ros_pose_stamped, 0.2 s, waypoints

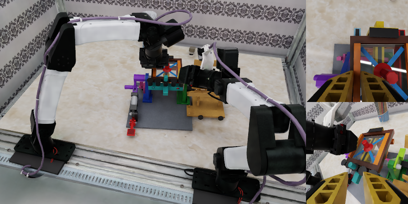R 267 -119 200, 51 78 -35, 59 -62 -52, 22. L 339 -5 164, 52 8 -85, 18 -98 1, 10. Camera -433 -181 755, 69 17 -70, 23 -97 -1
right_pose: {position: {x: 0.2672, y: -0.1190, z: 0.2004}, orientation: {x: -0.806, y: -0.163, z: -0.399, w: 0.405}}
right_gripper: {position: 0.0217}
left_pose: {position: {x: 0.3387, y: -0.0047, z: 0.1643}, orientation: {x: -0.958, y: -0.090, z: -0.273, w: 0.018}}
left_gripper: {position: 0.0100}

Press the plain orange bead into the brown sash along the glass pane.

right_pose: {position: {x: 0.2675, y: -0.1190, z: 0.2005}, orientation: {x: -0.806, y: -0.163, z: -0.399, w: 0.404}}
left_pose: {position: {x: 0.3386, y: -0.0041, z: 0.1617}, orientation: {x: -0.959, y: -0.086, z: -0.270, w: 0.023}}
left_gripper: {position: 0.0000}
